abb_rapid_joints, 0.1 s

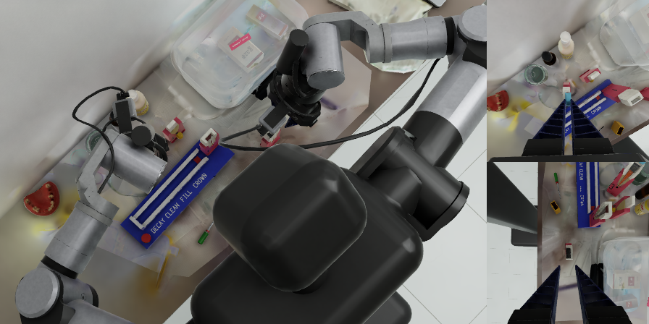R joints -19 -80 26 -131 -82 71 -136, 245 -229 158, -2 34 -94, 100 7 0, 31. L joints -68 39 -63 -99 55 76 46, 414 31 138, 30 -18 -94, -51 -86 0, 11. Camera 55 67 1439, 14 -13 -98, -69 -72 0
T_ROB_R: MoveAbsJ [-19.0,-79.9,26.1,-130.5,-81.7,70.7,-135.9], vmax, fine, tool0;
T_ROB_R: g_MoveTo 31.3;
T_ROB_L: MoveAbsJ [-67.6,39.1,-63.4,-99.3,54.8,76.2,45.7], vmax, fine, tool0;
T_ROB_L: g_MoveTo 11.5;

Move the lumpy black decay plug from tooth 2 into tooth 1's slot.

T_ROB_R: g_MoveTo 32.6;
T_ROB_L: MoveAbsJ [-67.1,38.8,-63.7,-99.2,53.6,76.4,43.9], vmax, fine, tool0;
T_ROB_L: g_MoveTo 0.0;
